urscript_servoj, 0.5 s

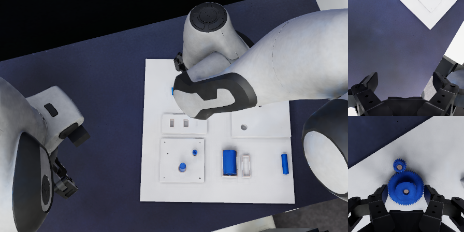R joints -2 24 12 -133 -12 155 23, 505 -148 32, 0 0 -100, -74 -67 0, 58. L joints 0 -38 -10 -151 -5 111 15, 330 191 312, -3 3 -100, -91 -41 1, 85. Camera 166 19 990, 27 -8 -96, -28 -96 0
servoj([-0.0389, 0.4138, 0.2113, -2.3244, -0.2134, 2.7139, 0.4005]) # right
rq_move(82) # right
servoj([0.0060, -0.6694, -0.1785, -2.6384, -0.0860, 1.9385, 0.2644]) # left
rq_move(0) # left

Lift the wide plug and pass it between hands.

servoj([-0.1859, 0.3132, 0.2963, -2.3419, -0.0910, 2.5754, 0.1467]) # right
servoj([0.1130, -0.4020, -0.5074, -2.3475, -0.2194, 1.8182, -0.6977]) # left
